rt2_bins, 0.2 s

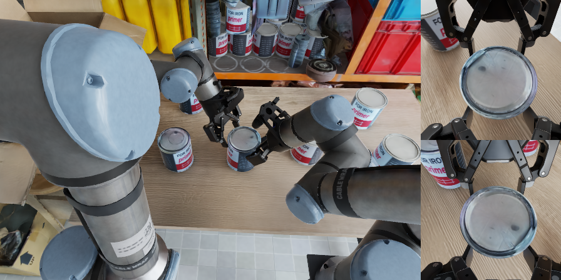R 354 -85 87, 27 42 -86, 84 -54 0, 76. L 399 -15 86, -27 -42 -87, -84 54 0, 75. Camera -109 4 754, 60 6 -80, 6 -100 -3

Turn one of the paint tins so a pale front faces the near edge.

0 128 128 131 128 128 128 35 128 128 130 127 128 128 35
